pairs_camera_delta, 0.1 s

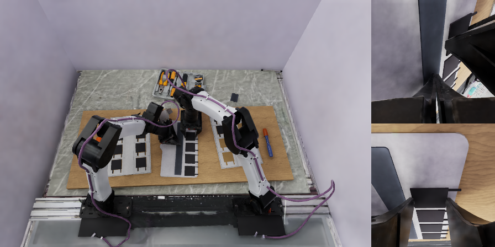R 23 50 1048, -1 50 86, 100 3 0, 43. L -32 86 1028, 70 28 66, 71 -39 -58, 0. Camera 964, 2 -50 -86

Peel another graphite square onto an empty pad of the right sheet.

R: position x=-3 y=-22 z=-27 rotation rx=+2.5 ry=-1.9 rz=+0.6 grip=-10 | L: position x=-5 y=+5 z=+6 rotation rx=-1.5 ry=-2.1 rz=+0.2
